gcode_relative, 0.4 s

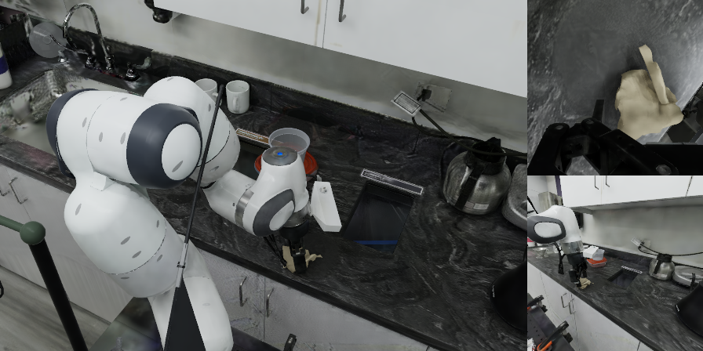R 345 -72 33, 10 -14 -98, -85 -53 -1, 88. Camera -344 -322 986, 65 33 -68, 46 -89 0

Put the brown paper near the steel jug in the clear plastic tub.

G91 G1 X0.2 Y-0.3 Z-5.1 A0.0 B0.0 C0.0 S88.2
